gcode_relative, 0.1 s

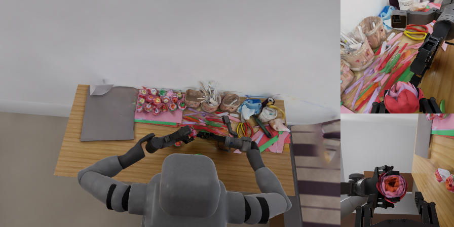R 350 -84 180, 13 99 3, 9 2 -100, 64. L 354 -44 184, 45 -76 -48, -88 -48 -6, 39. Camera 8 59 1328, 37 2 -93, 9 -100 1

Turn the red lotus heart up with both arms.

T1 G91 G1 X0.0 Y3.2 Z0.3 A0.0 B0.0 C0.0 S63.8
T2 G91 G1 X0.0 Y0.0 Z0.0 A0.0 B0.0 C0.0 S37.2
